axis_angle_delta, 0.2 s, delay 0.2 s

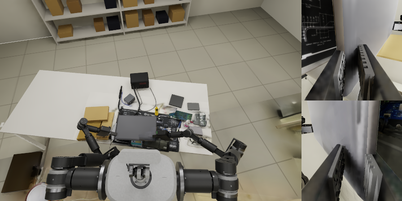R 387 -65 99, 9 85 -51, -2 -51 -86, 16. L 403 271 100, -1 -85 -52, -3 -52 85, 12. Camera -108 -47 1428, 54 1 -84, 2 -100 0

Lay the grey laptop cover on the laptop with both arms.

right position: -1.2 -2.4 -0.4; rotation: 0.24 0.69 0.68 1.3; gripper: 0.0
left position: -0.6 -2.7 -0.3; rotation: -0.05 0.35 -0.93 2.5; gripper: 0.0
